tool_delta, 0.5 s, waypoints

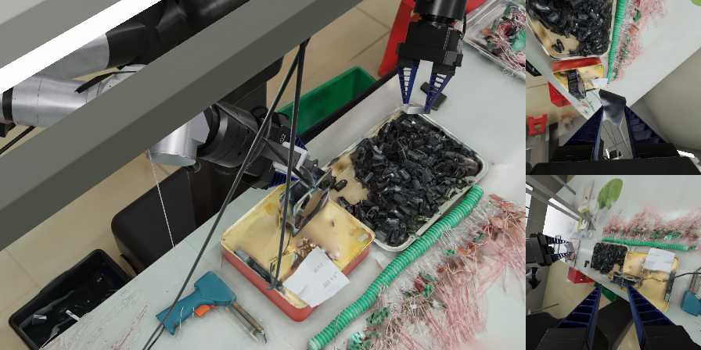R 60 884 643, 68 70 22, -37 58 -73, 47. L 284 910 799, -15 75 -64, 77 -32 -56, 40. Camera 1227, 0 82 58, 100 0 0

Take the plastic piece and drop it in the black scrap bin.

R583392521511506496501 L381536511499476526460
